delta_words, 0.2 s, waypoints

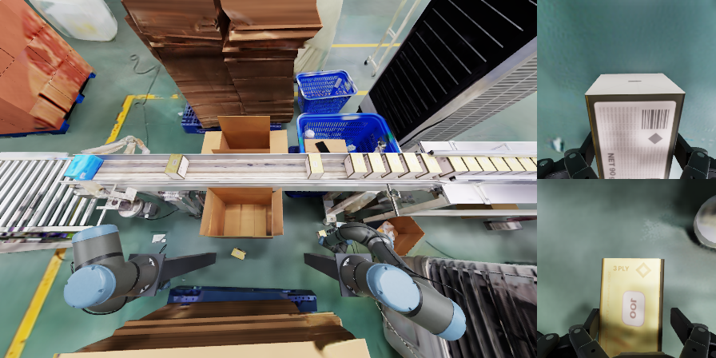R 537 1605 66, -31 94 11, 90 25 34, 88. L -875 1590 -181, 20 98 4, -19 -1 98, 87. Camera 779, -1 92 40, 100 1 0

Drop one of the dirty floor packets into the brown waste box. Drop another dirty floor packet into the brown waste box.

R left 3 down 5 near 1 tipaway 0 close 1 L right 1 down 4 ccw 1 open 1
